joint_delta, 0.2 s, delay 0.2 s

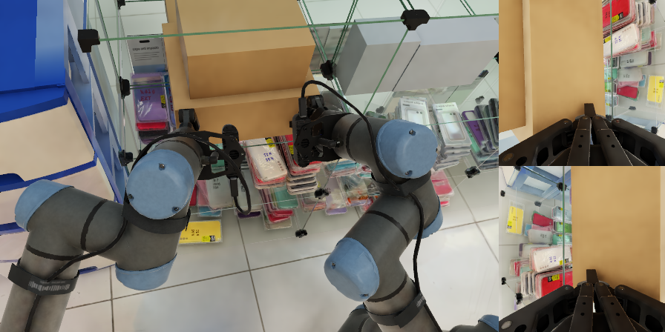R joints -54 -70 -73 -82 77 -66, 458 -241 690, 69 21 -69, 71 0 71, 1. L joints -120 -88 -60 -75 99 69, 455 -35 693, 70 -22 -68, -70 1 -72, 0. Camera 16 5 1319, 49 -18 -86, -20 -98 9

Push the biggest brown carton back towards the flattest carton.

R464462519531524472499 L522469529504484515499
